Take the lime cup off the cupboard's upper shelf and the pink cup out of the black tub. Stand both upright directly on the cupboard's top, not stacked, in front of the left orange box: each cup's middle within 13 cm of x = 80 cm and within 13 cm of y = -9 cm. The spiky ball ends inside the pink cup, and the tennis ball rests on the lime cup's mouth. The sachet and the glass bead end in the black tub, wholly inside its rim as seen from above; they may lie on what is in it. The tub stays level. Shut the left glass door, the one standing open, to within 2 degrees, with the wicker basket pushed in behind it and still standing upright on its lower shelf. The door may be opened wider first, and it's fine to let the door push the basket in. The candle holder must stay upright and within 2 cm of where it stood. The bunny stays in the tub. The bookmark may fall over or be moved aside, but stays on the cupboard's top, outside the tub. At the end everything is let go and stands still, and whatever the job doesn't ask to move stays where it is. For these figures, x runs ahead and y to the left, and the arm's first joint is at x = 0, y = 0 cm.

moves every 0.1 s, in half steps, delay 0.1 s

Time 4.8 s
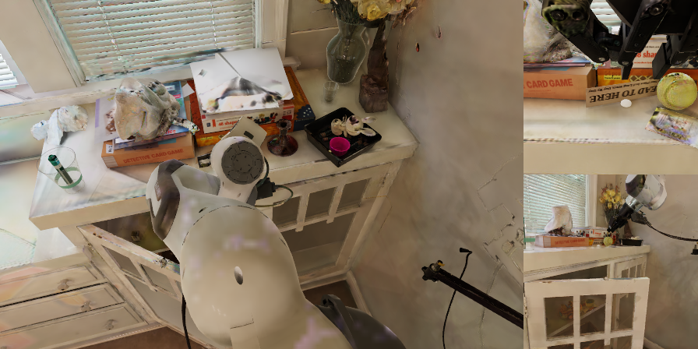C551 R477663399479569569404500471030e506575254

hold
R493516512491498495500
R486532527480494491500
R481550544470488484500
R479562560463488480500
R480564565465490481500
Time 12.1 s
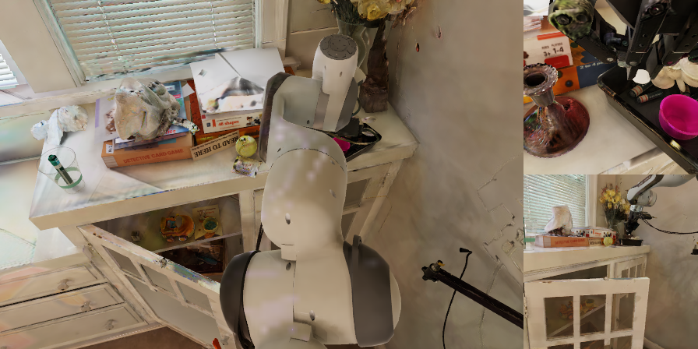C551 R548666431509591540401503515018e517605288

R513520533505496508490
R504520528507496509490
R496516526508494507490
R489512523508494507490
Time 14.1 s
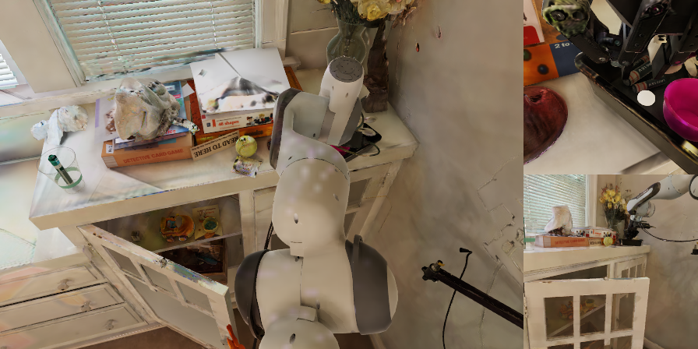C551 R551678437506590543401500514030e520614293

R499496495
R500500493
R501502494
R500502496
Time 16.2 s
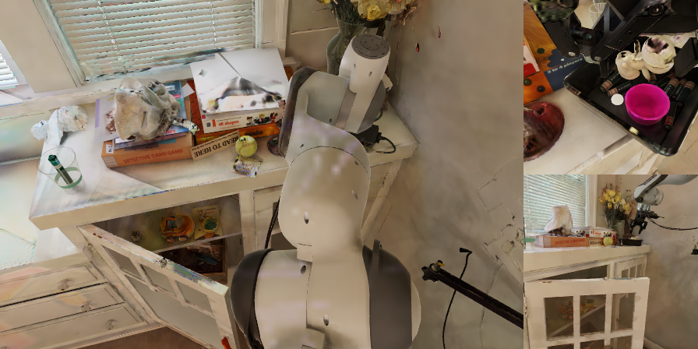C551 R557663424506593537404495528073e520600285

R521488473489516496500
R521486473490516497500
R519488479491514495500
R516492484494510494500
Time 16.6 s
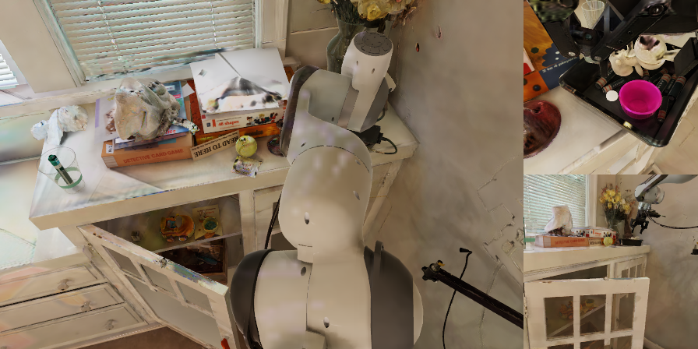C551 R558662421507594534405495532073e520599285

R513494487494508494500
R512496488494508494500
R512496488494508494500
R512496488494508494500
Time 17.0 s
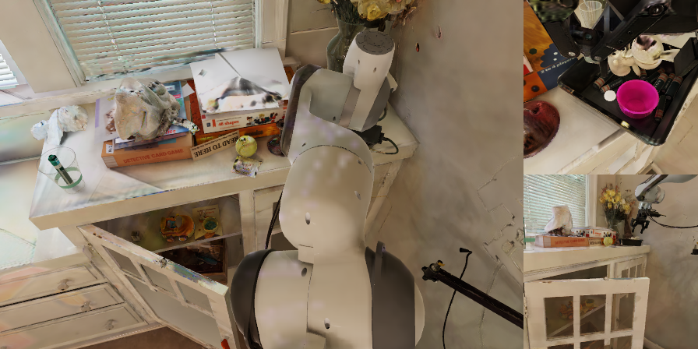C551 R559662421507594534406495533073e520599284

R510496492496506495500
R506496497498504496500
R503498499
hold
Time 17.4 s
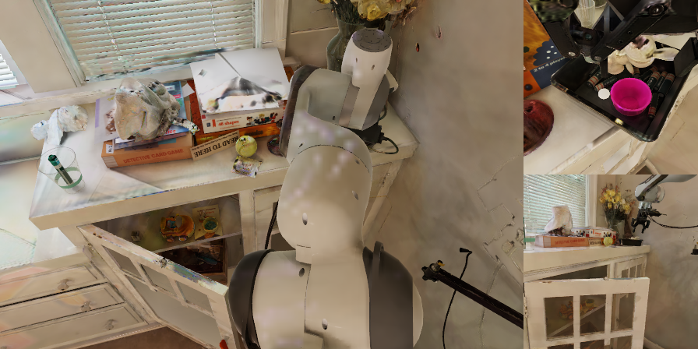C551 R560662419510594531407498535073e519599284

hold
hold
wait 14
R500520512496494500500
R499540521490488501500
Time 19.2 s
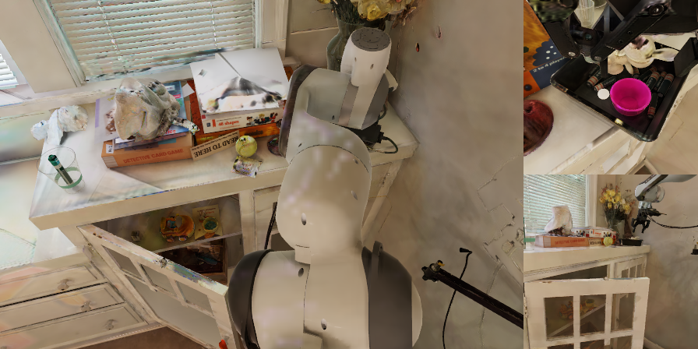C551 R560662419510595531407499536073e520600285

R501552526490486501500
R502560532492484502500
R502556529496486502500
R497548524498488503500
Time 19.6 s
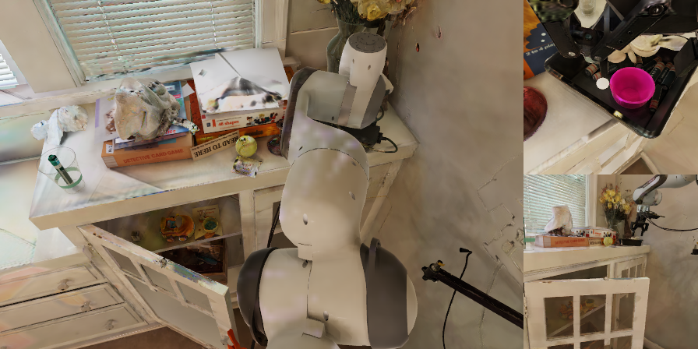C551 R560669421510596526405501532073e521605289

R493528519500492504500
R489520514501494505500
R489516510501494505500
R490516508503494506500
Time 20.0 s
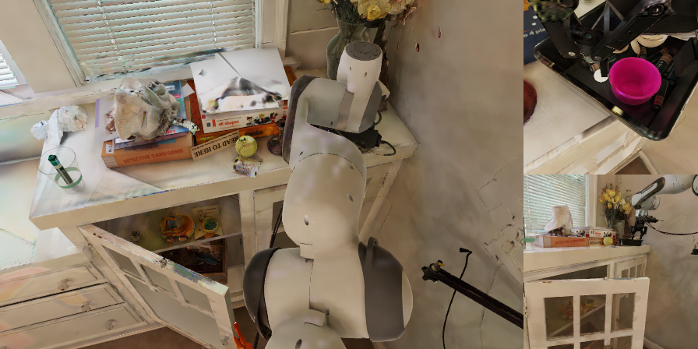C551 R561675423510597524405503530073e523611291

R490514508503494506500
R490516508503496506500
R490516508503496506500
R492518509505496508500
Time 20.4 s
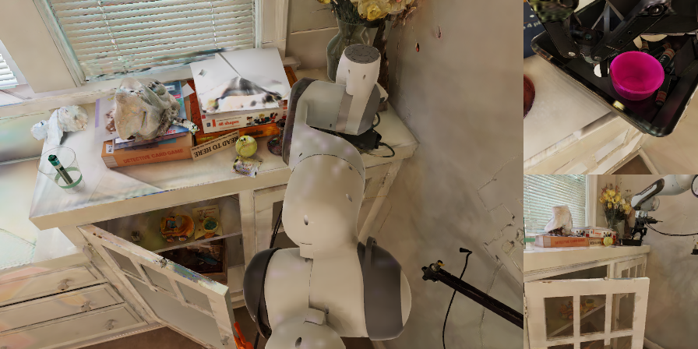C551 R561677422510597523404503529073e523611292

R492516509506496506500
R491512511506496506500
R491508511506496506500
R490504508506496506500
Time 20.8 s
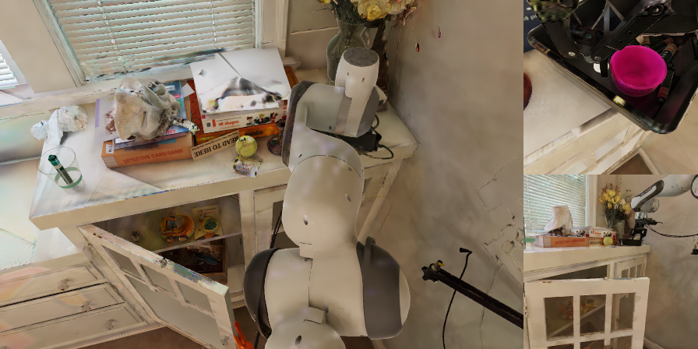C551 R561679422510597522404503529073e523612292

R492502509506496506500
R492502509508496507460
R492500509506496506460
R491502507506496506460
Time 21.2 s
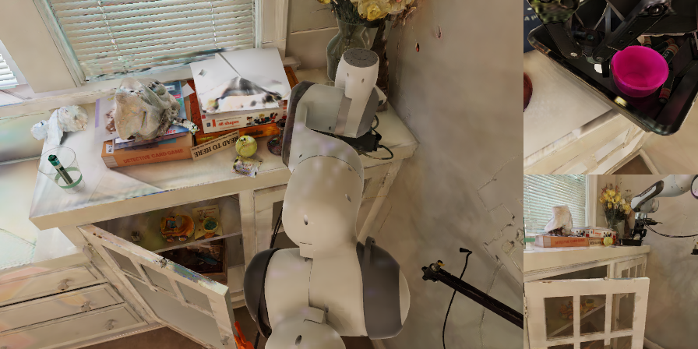C551 R561679423510597523404503529065e523612292

R495502501504498505460
R494502499502498504460
R494502494500500504460
R495502492498500503460
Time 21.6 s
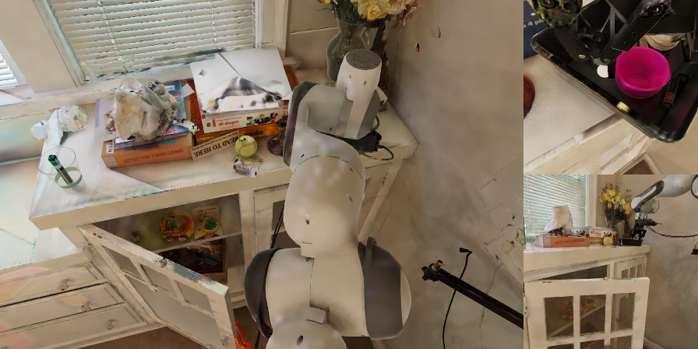C551 R560679425508596526404501527059e523612292

R494502494
R494502494
R494502494
R497502494
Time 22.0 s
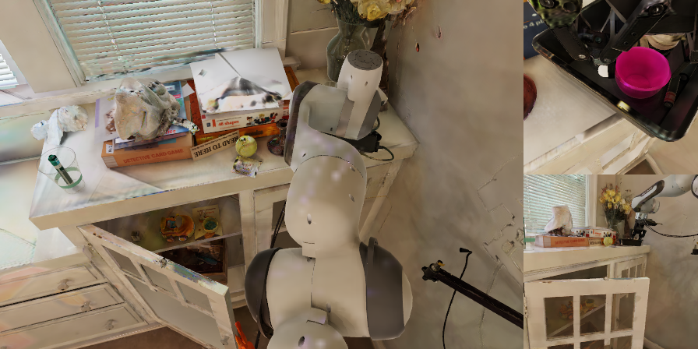C551 R560679424507596526404500527059e523612292

R499502495
R499502495
R499502495
R499502495
R500502496
hold
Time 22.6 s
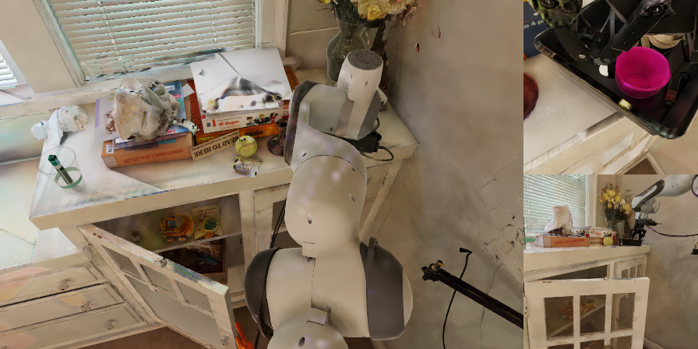C551 R560679424507596526404499527059e523611292

hold
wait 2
R501478498
R501454498
R499422497
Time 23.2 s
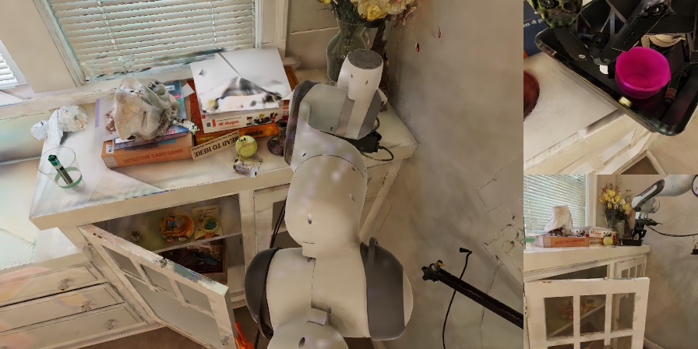C551 R559679423506597524404499527059e523611291

R501392503
R476382502505498496490
R454388499506494494490
R433414495505492491490
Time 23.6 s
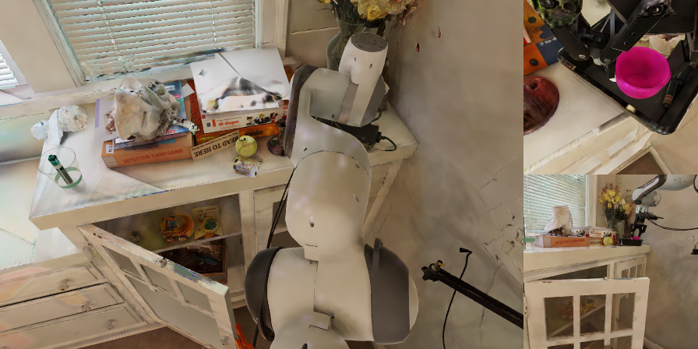C551 R555668421503597523403497525059e523608290

R421440493505492491490
R418460489502492492490
R450474491502498492490
R454474491505498491490
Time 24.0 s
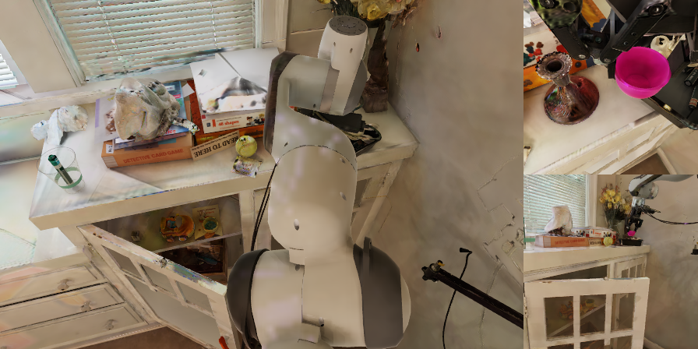C551 R541661420501597524402497519059e518603287

R451472492507496492490
R438470491507496492490
R454470496509498493490
R449470496509496493490
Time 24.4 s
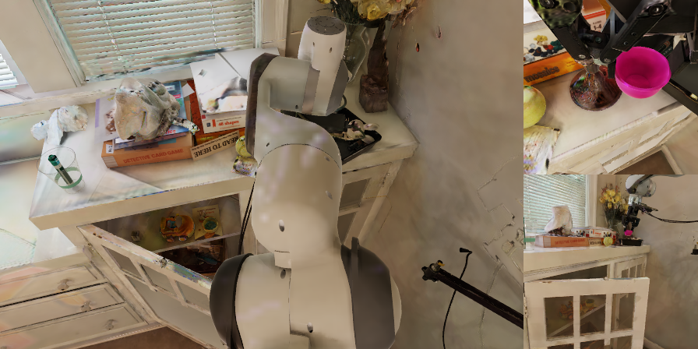C551 R528660417500598522401497514059e513598284

R446472496509496493490
R436472495509494493490
R453472500511496493490
R449474500511496493490
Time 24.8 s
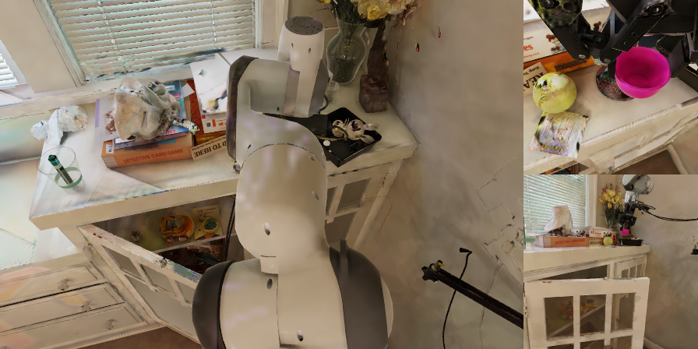C551 R517660414499598522400498508059e509595280

R444476497510494494490
R434476494510494494490
R453474500510496494490
R452474499510496494490
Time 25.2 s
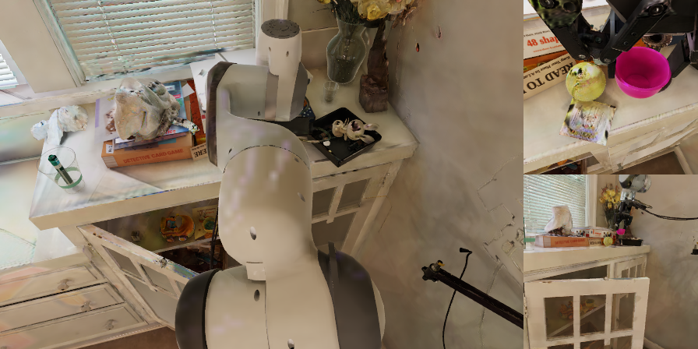C551 R506660411498598522400498502059e506593278

R447474499510496494490
R436476499510494494490
R453474505512496495490
R449474505512496495490
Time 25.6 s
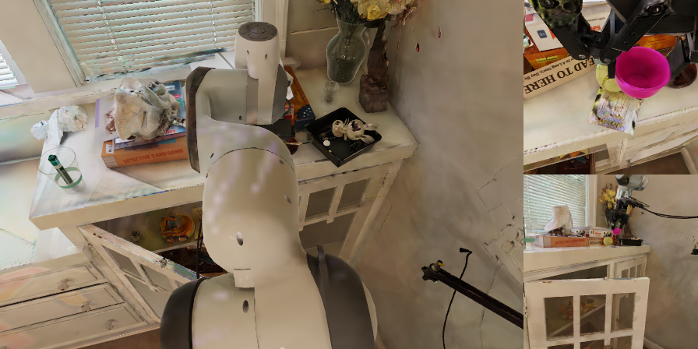C551 R496660409497598521400497497059e504591275

R447474504512496495490
R434474501512494495490
R453474505512496495490
R450474506512496495490
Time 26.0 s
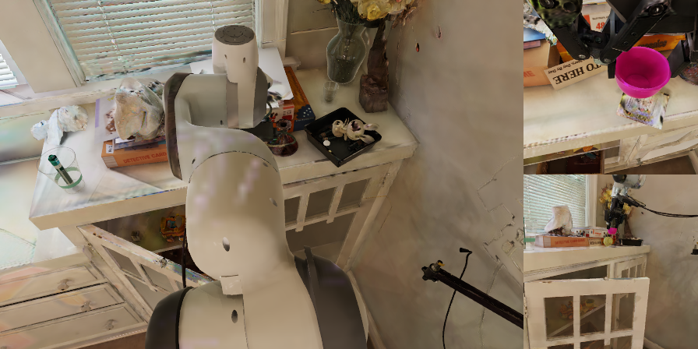C551 R485661406495598521400497491059e501590273

R448474506512496495490
R437474505512494495490
R453474509512498495490
R448474509512498495490
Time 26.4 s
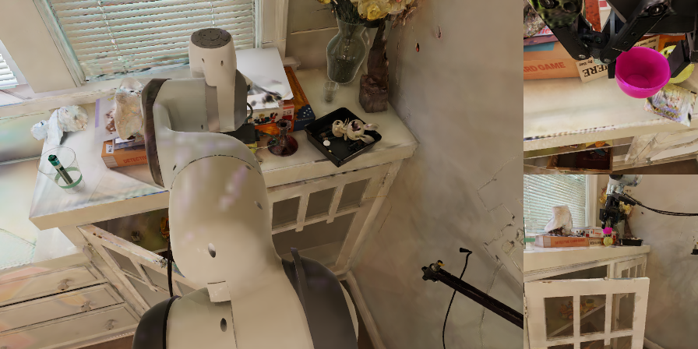C551 R474661403494598521401497485059e499589272

R446474510512496495490
R434474510514494496490
R452474514514498496490
R448476513514498496490
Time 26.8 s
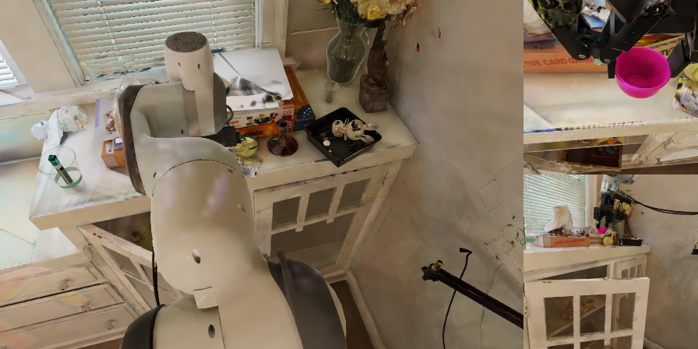C551 R463661400493598520402497480059e496589271

R442480515514496496490
R434482514514496496490
R426490515514496496490
R423496517514496496490
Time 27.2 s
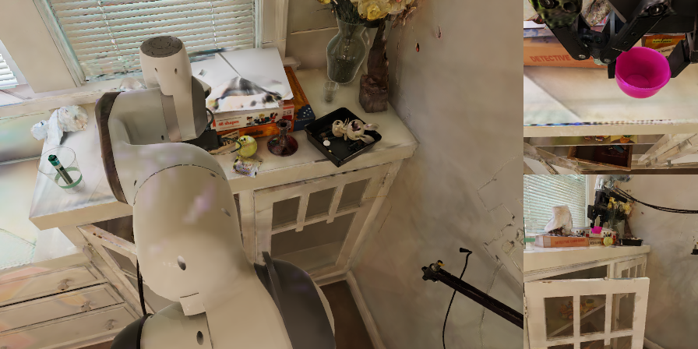C551 R452661396491598520403497474059e493589270

R445496526514498496490
R445502530514500496490
R441508533514500496490
R451502536514502496490
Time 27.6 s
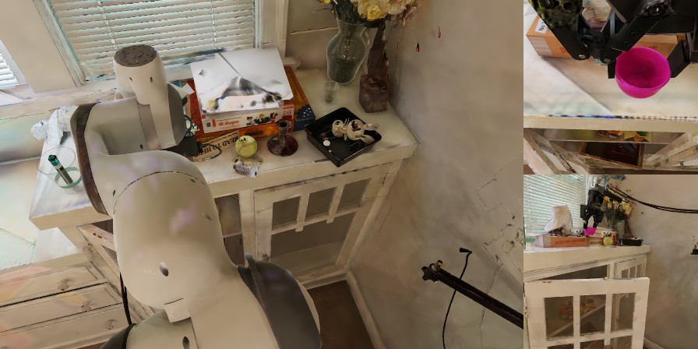C551 R440664392490598519405496470059e490590269

R441506537515500495490
R434510538516500496490
R446504540515502497490
R448510541515502497490
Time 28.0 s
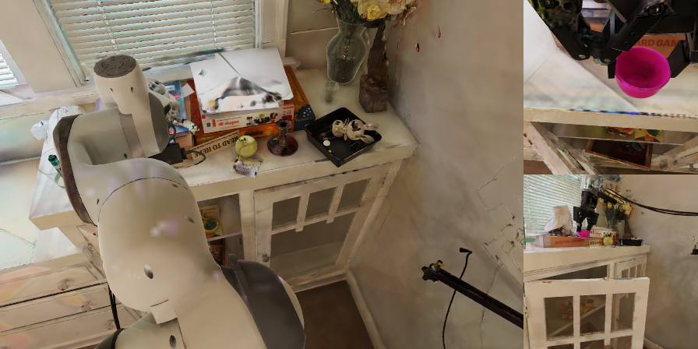C551 R431668390490598518406497466059e487593269

R450512542515502497490
R464504546515504497490
R473510547515504497490
R482514547515504497490
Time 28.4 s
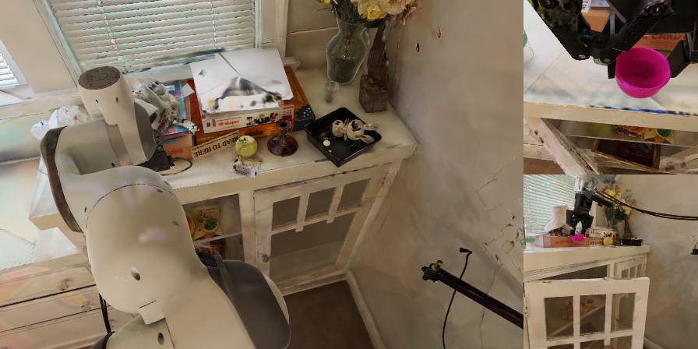C551 R424673388490598518407497464059e484595270

R490506548514506499490
R495508548514506499490
R498508547514506499490
R499508546514506499490
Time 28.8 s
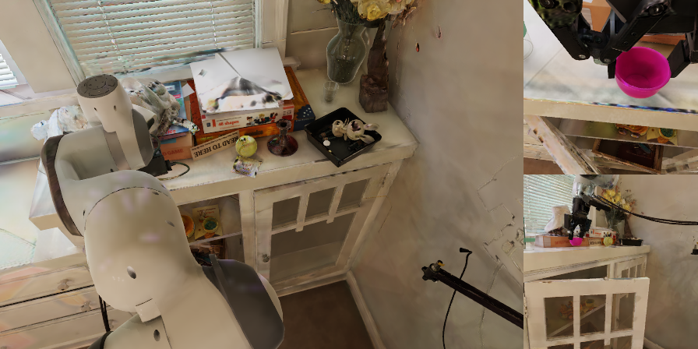C551 R422677389490598519407498464059e482597271

R500502544514506499490
R501502542513506498490
R502500540512506500490
R502498540513506501490
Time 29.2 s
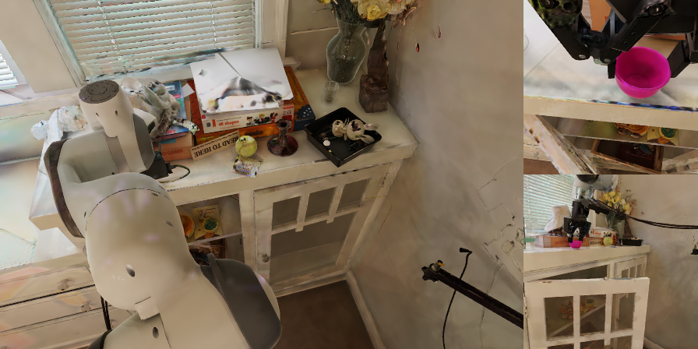C551 R422680389490598519407498464059e482598272

R502500540513506501490
R502504540513506501490
R503506539512506500490
R504506537512506500490
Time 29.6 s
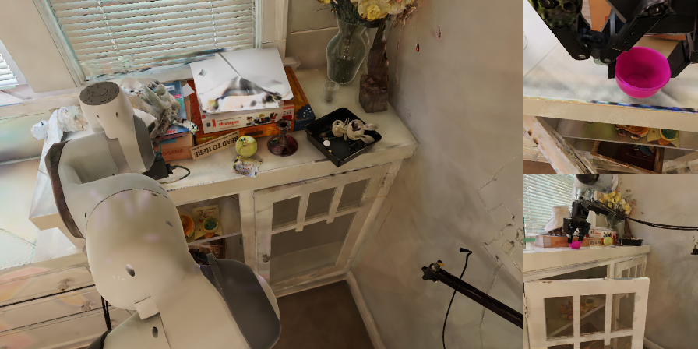C551 R421680390490598520407498464059e482599272

R505506535510506499490
R505506535510506499490
R505506535510506499490
R505506535510506499490
R504506533510506499490
R504506525507504500523
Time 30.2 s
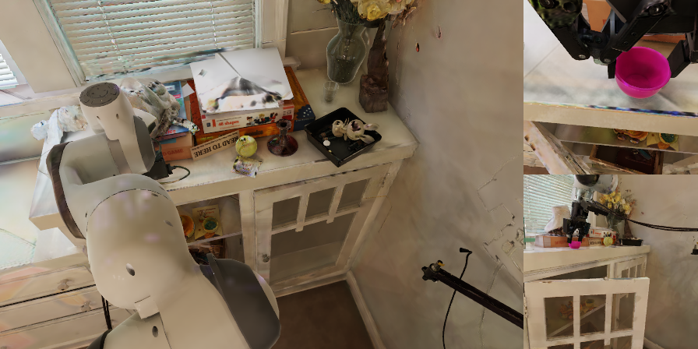C551 R421680392490597522406499465059e482599272

R504506521505504499523
R503506518504502498523
R503500518505502499516
R500490516504502500507
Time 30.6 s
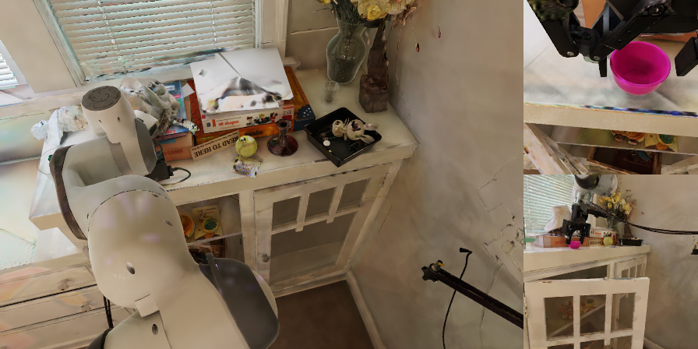C551 R422683393491597523406500466078e481600273

R497482512
R496480507
R496486502
R499494497
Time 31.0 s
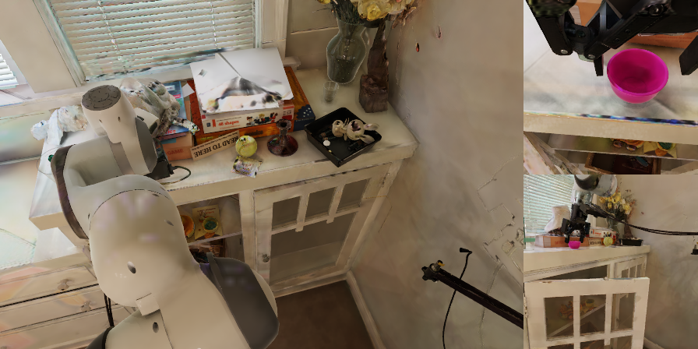C551 R422681395491596526406500466082e481600273

R500500496
R503504495
R503504495
R502502497
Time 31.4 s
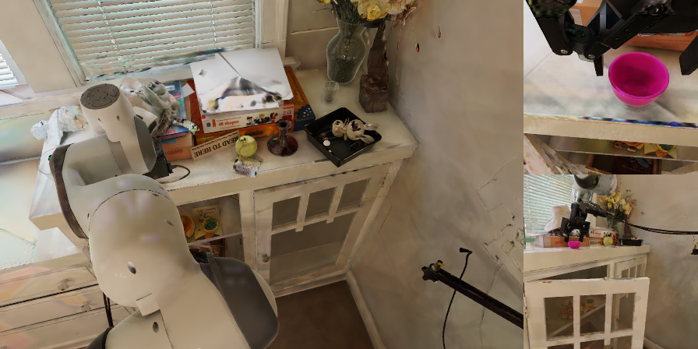C551 R422681395491596525406500466082e481600273

hold
hold
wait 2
R500478496
R503458490500504500500
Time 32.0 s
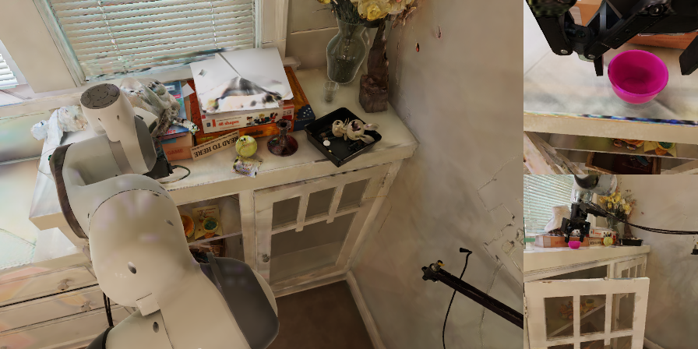C551 R422681394491596525406500466082e482600273

R515428486498510499506
R530404481497516501506
R558414485497520501505
R583432493496524500500
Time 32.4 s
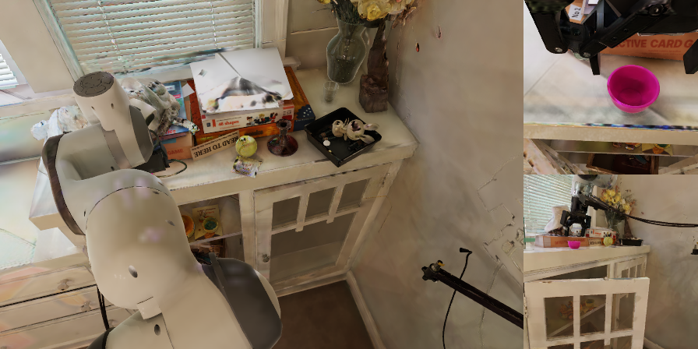C551 R423672394492597525404500471088e483598272

R590460497496524500500
R597484501496524500500
R598500502496522500500
R595504500496522500500
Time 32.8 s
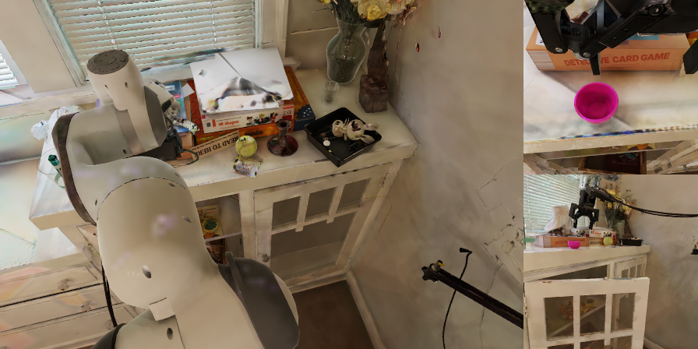C551 R435665396495597524401500483088e487595271

R597504501496522500500
R596500499495522501500
R593498499495522501500
R594498498496524502500
